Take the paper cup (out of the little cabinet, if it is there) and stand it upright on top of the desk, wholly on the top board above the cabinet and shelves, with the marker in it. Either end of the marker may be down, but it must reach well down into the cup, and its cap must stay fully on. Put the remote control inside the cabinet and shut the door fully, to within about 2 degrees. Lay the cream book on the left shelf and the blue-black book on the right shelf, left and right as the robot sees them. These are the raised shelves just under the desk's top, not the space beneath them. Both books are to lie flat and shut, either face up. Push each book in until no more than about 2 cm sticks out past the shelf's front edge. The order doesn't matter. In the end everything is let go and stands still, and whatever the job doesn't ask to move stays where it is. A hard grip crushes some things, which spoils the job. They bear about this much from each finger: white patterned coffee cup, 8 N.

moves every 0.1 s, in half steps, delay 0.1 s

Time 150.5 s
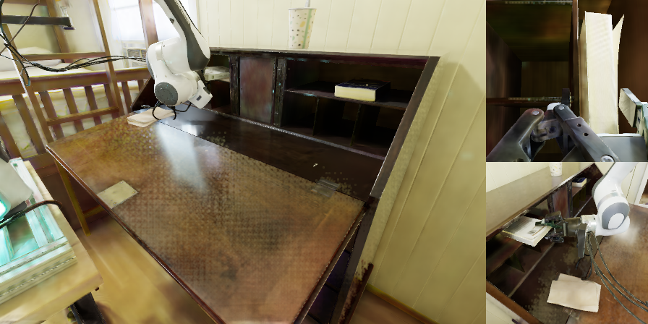C527 R460535511517500598500400500050e403436398

hold
hold
R479498474
R462498452
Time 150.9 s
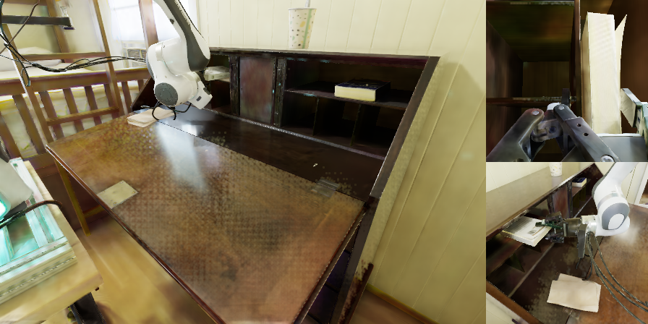C527 R460536511517501598501400501050e403436398

R462494454
R452484440
R446478431502502493500
R455478441502502493500
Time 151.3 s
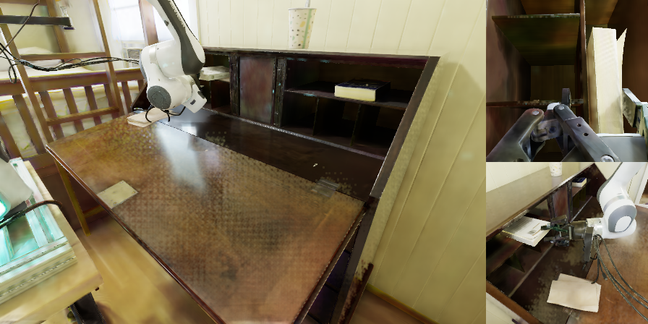C527 R455538506517502599503400502050e402435396

R471478456502502493500e492472465
R485476473504502493500e497480472
R494476483504502493460
R495478489505502495460
